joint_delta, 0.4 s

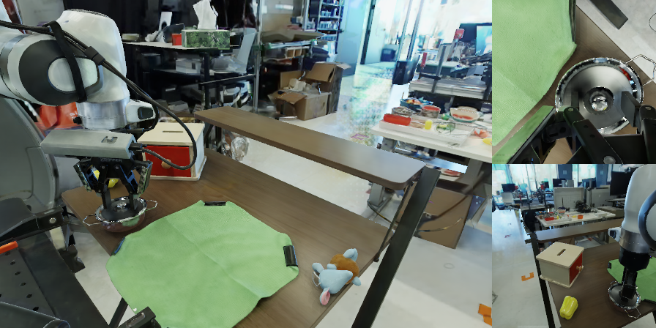R joints 31 39 -5 -128 10 166 -27, 471 218 46, -1 0 -100, -70 71 0, 51. Camera 286 -335 387, 63 65 -42, 73 -69 2

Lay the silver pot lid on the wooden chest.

R500500500497503510497456
